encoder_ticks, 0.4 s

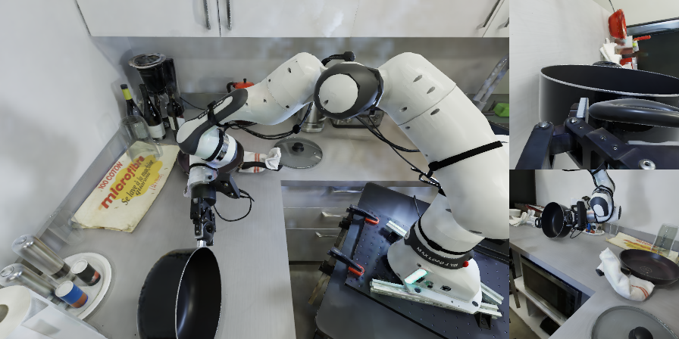R joints -9 58 20 -83 41 90 -37, 517 284 178, -60 75 -27, 0 33 94, 85. Camera 225 505 760, 38 -63 -68, -86 -52 0
1949,2705,2275,1107,2516,3070,1629,85

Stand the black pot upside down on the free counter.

1952,2691,2285,1093,2503,3072,1575,45
